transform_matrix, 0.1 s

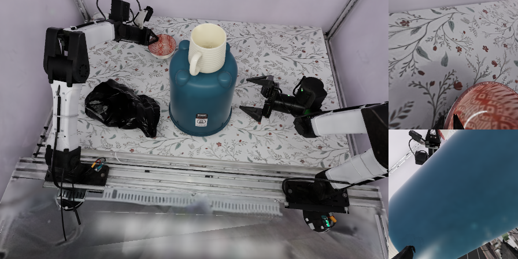R 273 -143 152, 26 96 -10, -58 7 -81, 94. L 596 223 49, 49 -61 -62, -54 -77 33, 9. Camera -155 4 768, 42 2 -91, 8 -100 2
right matrix: 0.770 -0.581 0.263 0.273 -0.272 0.074 0.959 -0.143 -0.577 -0.810 -0.101 0.152; gripper: 0.094
left matrix: 0.681 -0.542 0.492 0.596 -0.171 -0.771 -0.613 0.223 0.712 0.334 -0.618 0.049; gripper: 0.009

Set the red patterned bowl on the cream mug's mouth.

right matrix: 0.771 -0.581 0.263 0.273 -0.272 0.074 0.960 -0.143 -0.577 -0.811 -0.101 0.152
left matrix: 0.590 -0.598 0.542 0.607 -0.166 -0.748 -0.643 0.218 0.790 0.289 -0.541 0.107; gripper: 0.000
